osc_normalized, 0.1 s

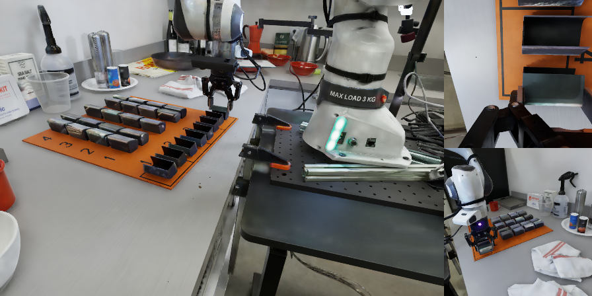R 344 -190 36, -1 4 -100, 100 -9 -2, 64. Camera 94 594 350, 25 -83 -50, -95 -32 5

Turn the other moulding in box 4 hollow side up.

[0.000, -0.001, 0.000, 0.115, -0.015, 0.004, -0.19]
